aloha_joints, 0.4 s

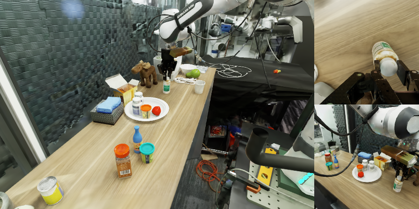R joints -25 34 7 -91 -5 126 1, 657 -231 95, 0 0 -100, 29 96 0, 27. Camera 246 588 470, 43 -74 -52, -86 -50 0
[-0.438, 0.601, 0.119, -1.592, -0.090, 2.193, 0.009, 0.33]

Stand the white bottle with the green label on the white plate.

[-0.430, 0.541, 0.122, -1.572, -0.081, 2.113, 0.010, 0.00]
